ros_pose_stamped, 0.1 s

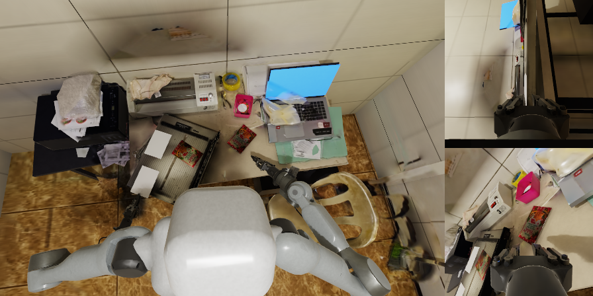R 374 -220 109, 69 50 -52, -2 -71 -70, 29. L 225 377 37, 92 -40 -1, -1 0 -100, 22. Camera 55 -42 1232, 32 -2 -95, -6 -100 0
right_pose: {position: {x: 0.3738, y: -0.2199, z: 0.1089}, orientation: {x: -0.860, y: 0.151, z: -0.341, w: 0.349}}
right_gripper: {position: 0.0291}
left_pose: {position: {x: 0.2246, y: 0.3770, z: 0.0370}, orientation: {x: -0.393, y: 0.594, z: -0.587, w: 0.385}}
left_gripper: {position: 0.0221}

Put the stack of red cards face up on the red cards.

right_pose: {position: {x: 0.3738, y: -0.2199, z: 0.1090}, orientation: {x: -0.860, y: 0.151, z: -0.341, w: 0.348}}
right_gripper: {position: 0.0299}
left_pose: {position: {x: 0.2331, y: 0.3772, z: 0.0390}, orientation: {x: -0.394, y: 0.590, z: -0.588, w: 0.389}}
left_gripper: {position: 0.0000}
